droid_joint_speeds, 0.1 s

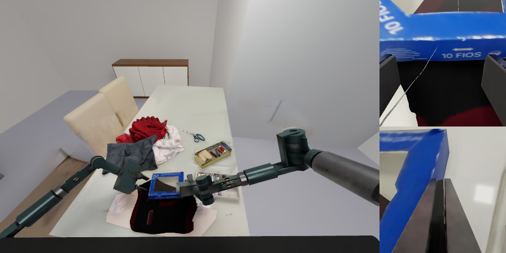R joints -28 95 -19 -84 19 65 106, 454 15 54, 59 30 -75, 22 -95 -20, 0. L joints -94 -64 120 -106 -57 75 54, 445 249 51, -2 -62 -79, -99 -7 8, 59. Torso joints 196. Base. Camera 104 0 780, 76 -1 -66, 0 -100 0

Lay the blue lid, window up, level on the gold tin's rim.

[-0.06, 0.00, 0.00, 0.15, 0.06, -0.20, -0.07, 1.00, -0.07, -0.06, 0.04, 0.19, -0.05, 0.02, 0.03, 0.25, 0.000, 0.000, 0.000, 0.00]
